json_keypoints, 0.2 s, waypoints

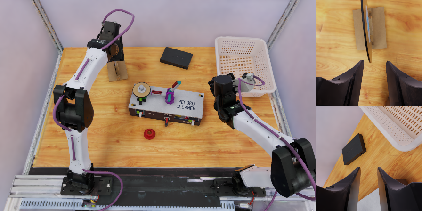R 396 -226 199, 90 -28 -34, -44 -55 -70, 27. L 531 220 188, 68 8 -72, 12 -99 0, 36. Camera -171 17 974, 50 1 -87, 1 -100 0
{"right": {"points": [288.5, -192.7, 240.4, 406.4, -213.4, 215.5, 385.6, -239.4, 182.6]}, "left": {"points": [449.3, 210.3, 275.1, 534.7, 192.3, 188.0, 528.1, 248.3, 188.2]}}

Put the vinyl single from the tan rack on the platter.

{"right": {"points": [288.5, -193.0, 239.0, 406.5, -213.3, 213.9, 385.1, -239.7, 180.3]}, "left": {"points": [457.2, 213.7, 269.9, 547.1, 203.6, 186.0, 535.0, 259.7, 185.9]}}
